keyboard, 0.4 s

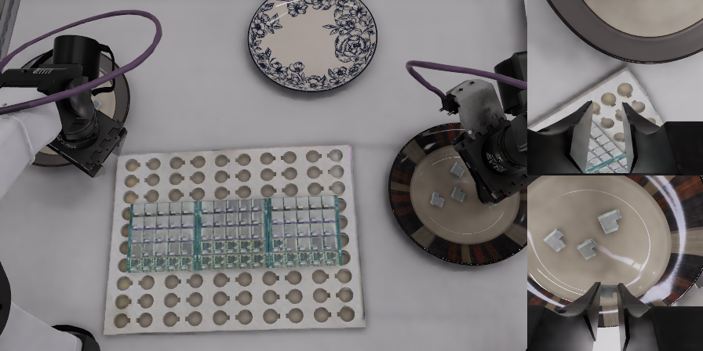R 266 806 282, -13 98 17, 85 2 53, 18. L -303 778 340, -28 94 20, 53 -2 85, 30. Camera 854, -7 93 36, 100 8 0

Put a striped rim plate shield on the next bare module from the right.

R> f9 e8 x5 L> a62 f17 w58 k1 q25 j1 z3
